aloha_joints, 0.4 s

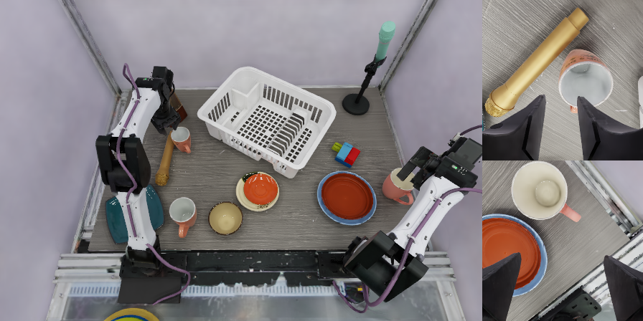R joints -45 62 61 -56 -2 0, 179 -475 201, 41 -38 -83, -69 -72 -2, 88. L joints -5 119 108 -64 -15 -43, 437 286 137, 27 23 -93, 65 -76 0, 34. Camera -168 14 966, 50 2 -87, 0 -100 -2
[-0.092, 2.070, 1.888, -1.121, -0.264, -0.758, 0.39, -0.792, 1.082, 1.073, -0.973, -0.027, -0.001, 0.99]

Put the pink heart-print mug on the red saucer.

[-0.092, 2.073, 1.888, -1.120, -0.265, -0.761, 0.39, -0.792, 1.072, 1.067, -0.915, -0.012, 0.003, 1.00]
